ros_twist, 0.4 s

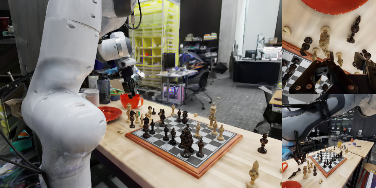R 488 354 137, 13 -17 -98, 83 56 1, 46. Camera -104 -389 395, 64 72 -25, 75 -67 -1

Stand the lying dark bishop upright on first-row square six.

twist: {linear: {x: 0.036, y: 0.067, z: -0.095}, angular: {x: -0.07, y: -0.04, z: -0.29}}
gripper: {position: 0.046}
